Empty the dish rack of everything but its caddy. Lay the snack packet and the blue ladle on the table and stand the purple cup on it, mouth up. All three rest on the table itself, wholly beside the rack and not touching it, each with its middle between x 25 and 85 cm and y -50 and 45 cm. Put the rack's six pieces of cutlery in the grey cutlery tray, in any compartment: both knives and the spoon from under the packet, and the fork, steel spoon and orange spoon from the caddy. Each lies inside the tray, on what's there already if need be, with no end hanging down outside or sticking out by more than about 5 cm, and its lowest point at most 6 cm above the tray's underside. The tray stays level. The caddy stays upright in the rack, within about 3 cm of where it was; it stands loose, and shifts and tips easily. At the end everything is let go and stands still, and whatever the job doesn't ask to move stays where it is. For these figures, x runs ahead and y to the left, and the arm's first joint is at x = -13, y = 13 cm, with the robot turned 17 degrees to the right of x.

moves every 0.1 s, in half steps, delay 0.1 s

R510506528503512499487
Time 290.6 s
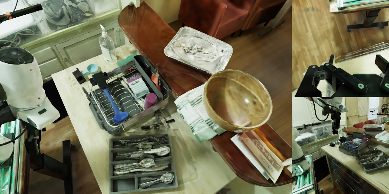C560 R408663293479593471480525595085e306572303

R520512557504524499487
R528516576507532498490
R538516590507536498500
R545514594509540499500
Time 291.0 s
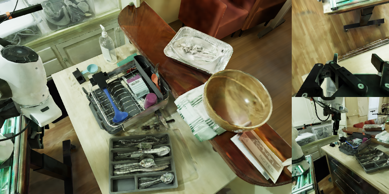C560 R409665300477594475489523597072e309571304

R545512590509538499500
R547512591509540499500
R548514593509542499500
R547512591509540499500
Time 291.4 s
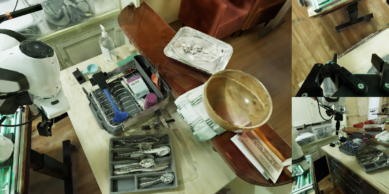C560 R414668313474595483507519598072e316571306

R548514593509540499500
R547514595509542497500
R546512592508540496500
R545512594507540498500
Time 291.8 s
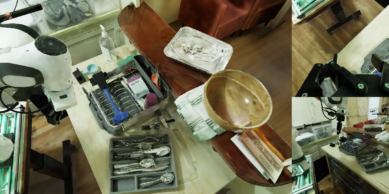C560 R419671325473596493526515595072e324571307

R545514596509540499500
R543512594509540499500
R545514594509540499500
R547514597509542499500
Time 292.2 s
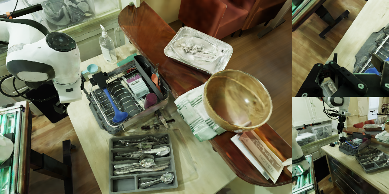C560 R423674338474597501544511589072e329571309

R544512592509540499500
R545514596509540499500
R545514596509542499500
R543514594509540499500
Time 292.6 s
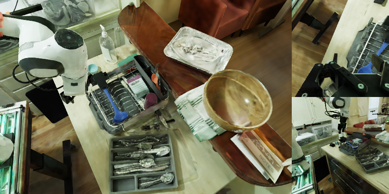C560 R428676351476597509560507580072e335572311

R543516596509540499500
R542520598511538499500
R542522599511540499500
R533516574508530501500
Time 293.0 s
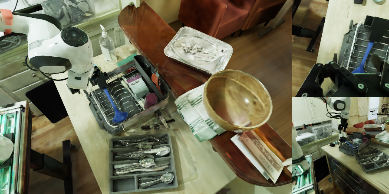C560 R433679364481597517574503568072e340574313

R528526570506524502500
R527534572506522502500
R529544581506520502500
R524538571506518502500
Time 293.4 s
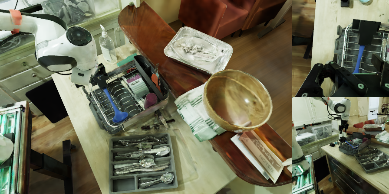C560 R436684373483596522581501559072e344575315

R520540563504512501500
R517536552504508501500
R515534545504506501500
R514528540504506501500
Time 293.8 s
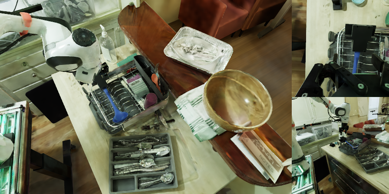C560 R437690380484596523583500556072e349577317

R514524536504506501500
R513518531502506501500
R512514529
R510512526
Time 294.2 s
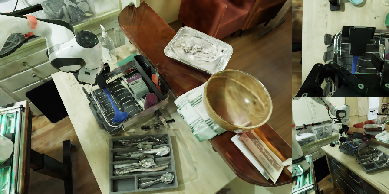C560 R438695384484596523583500555072e352579319

R510512526
R511512525
R510510522
R511506518
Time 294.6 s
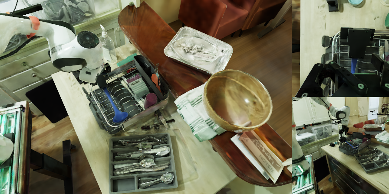C560 R438697386484596524584500555072e353580320

R510502516
R510498514
R508498513
R509496511
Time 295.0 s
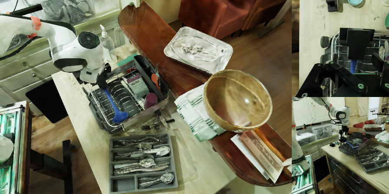C560 R438698386484596524584500555072e354580320

R507498511
R504500508
R503500505
hold
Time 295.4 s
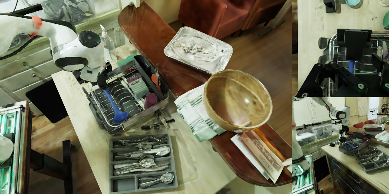C560 R439697388485596524585500553072e355581320

hold
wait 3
R505524497
R511548497502502501500
R511546497
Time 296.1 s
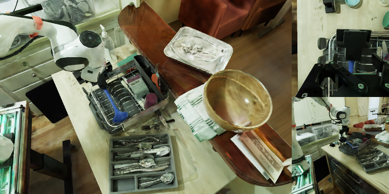C560 R440698388485596524585500553072e356581321

R511556497502504501500
R511552499
R509542499
R504538499
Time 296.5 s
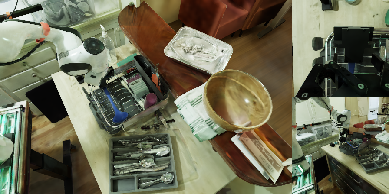C560 R441706388485596525586500551072e360584322

R501532503
R499528504
R499518504
R497516503
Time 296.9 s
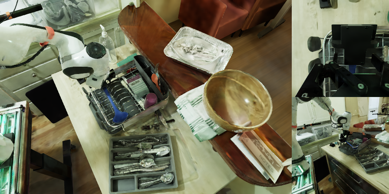C560 R441711388485596525586501551072e362585323

R497516503
R497518503
R494520504
R495520503
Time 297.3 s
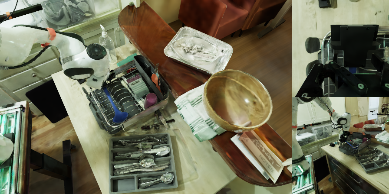C560 R441713389485596525586501551072e363586323

R495516503
R496510499
R496504499500498500460
R496502499501498498460
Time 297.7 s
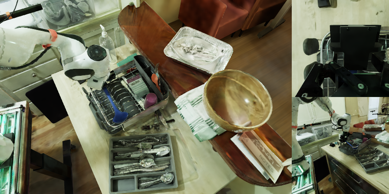C560 R441715390485596525586501551071e364587324

R498502499501498498460
R499502497501498498460
R497502497500498500460
R497502497500498500460
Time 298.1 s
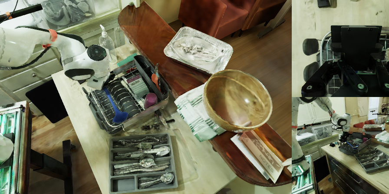C560 R441715390485596525586500551046e364587324

R497502497500498500460
R497502497500498500460
R497502497
R497502497
R497502497
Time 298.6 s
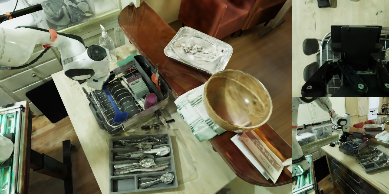C560 R441715390485596525586500551046e364587324

R497502497
R497502497
R497502497
R497502497
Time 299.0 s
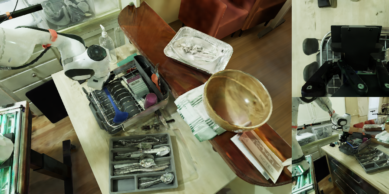C560 R441715390485596525586500551046e364587324

R497502497
R497502497
R497502497
R497502497
R497502497
R497454497
R497408497
R497362497
R496324494
R497354495
R481366473496504501490
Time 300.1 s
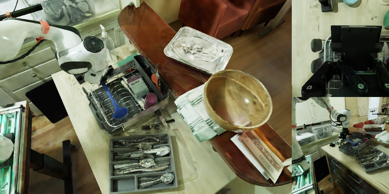C560 R441701390485596526585499553046e358583322

R463382450494506500490
R449414429491506501490
R437438415490508499490
R429460406488506498490
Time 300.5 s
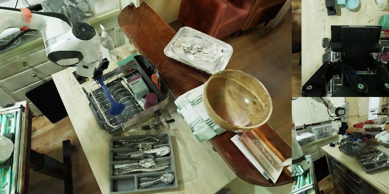C560 R438687385486596525584498554046e348577318

R441474422490506499490
R443480421489504496490
R445482417489502496490
R443484408487500494490
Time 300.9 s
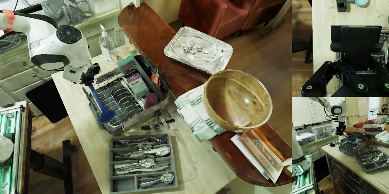C560 R429685376487597522586500552046e338574314

R456482421490500493490
R457488419488500492490
R457496417489500490490
R453506409487500489490
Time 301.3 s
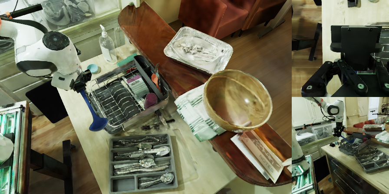C560 R421686366487597519585501552046e329572311

R467502426489502490490
R474520437487502487490
R482538444487500487490
R484560445485500487490
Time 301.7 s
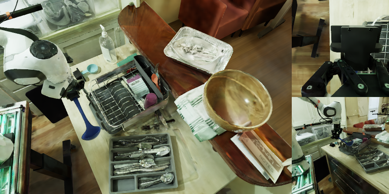C560 R415690357489598516586501552046e322571309

R491546455487500489490
R498552466489500490490
R508558475489500490490
R512574481488500492490
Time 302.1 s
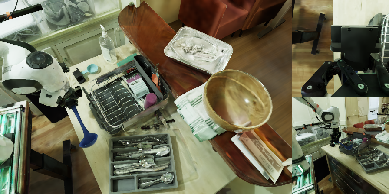C560 R411699352492599512585500552046e322571309

R514562483487500494490
R517568487489502494490
R520572490490504493490
R520582490490504493490
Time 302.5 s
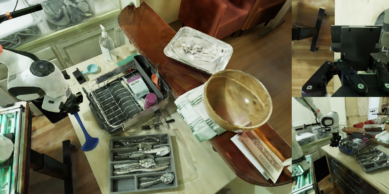C560 R410710350494599509584500554046e328571311

R517564493491504495490
R518568497493504496490
R521568500493504496490
R520570502495504496490
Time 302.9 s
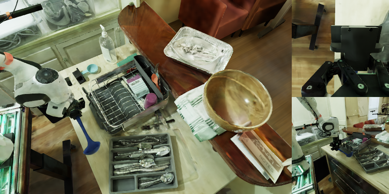C560 R410722349496600506584500554046e338573314

R518566504495506496490
R520544504497506497490
R522536505499504497490
R524528504
